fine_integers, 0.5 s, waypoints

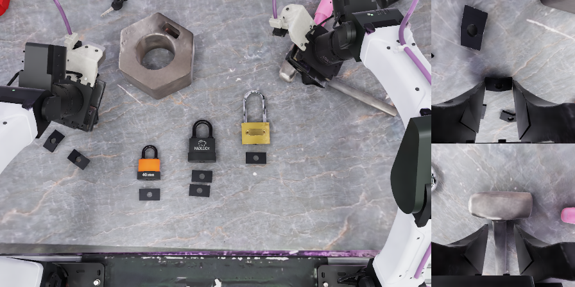R 428 -199 19, 12 40 -91, 90 -44 -8, 42. L 332 263 16, 31 -12 -94, -35 -94 0, 42. Camera 142 -6 851, 15 0 -99, 1 -100 0
42831,-19906,1870,-24015,-14709,-4564,4200,33188,26331,1620,29900,-5315,5054,4235

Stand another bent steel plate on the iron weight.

42817,-19912,1872,-24004,-14727,-4555,4168,37513,17024,13654,30659,-2389,5063,3170
